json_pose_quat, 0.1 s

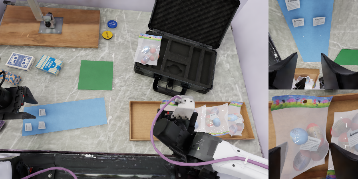R 181 -193 41, 75 -8 -66, -9 -100 2, 79. L 198 286 104, 0 -7 -100, 100 6 0, 46. Camera 13 4 707, 41 -9 -91, 0 -100 9
{"right": {"position": [0.181, -0.193, 0.041], "rotation": [0.029, 0.910, -0.035, 0.412], "gripper": 0.079}, "left": {"position": [0.198, 0.286, 0.104], "rotation": [0.025, 0.687, 0.726, -0.026], "gripper": 0.046}}

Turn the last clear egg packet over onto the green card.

{"right": {"position": [0.182, -0.192, 0.081], "rotation": [0.032, 0.914, -0.029, 0.404]}, "left": {"gripper": 0.047}}
